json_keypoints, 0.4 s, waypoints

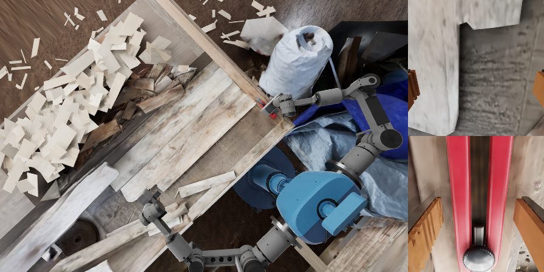R 415 -264 23, 1 0 -100, 0 100 0, 41. L 514 584 105, 17 0 -99, -99 0 -17, 67. Camera 523 173 1306, 3 -3 -100, -69 -72 0
{"right": {"points": [414.0, -264.4, 142.5, 415.1, -294.6, 22.4, 415.1, -233.4, 22.6]}, "left": {"points": [493.9, 583.9, 222.9, 470.7, 584.2, 97.3, 556.9, 583.9, 111.8]}}

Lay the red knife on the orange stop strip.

{"right": {"points": [411.7, -262.2, 194.2, 412.9, -293.4, 74.1, 412.9, -230.0, 74.3]}, "left": {"points": [493.9, 583.9, 223.0, 470.5, 584.1, 97.3, 557.2, 583.8, 111.9]}}
